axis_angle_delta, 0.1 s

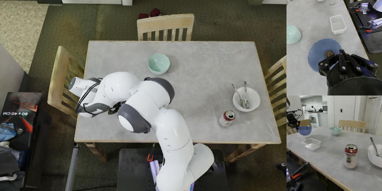R 379 291 113, -3 -64 -76, -98 17 -11, 6. Camera -151 159 1333, 45 1 -89, 1 -100 -1

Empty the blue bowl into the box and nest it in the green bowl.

position: -3.8 -5.5 3.7; rotation: 0.63 0.20 -0.75 21.1; gripper: 0.0
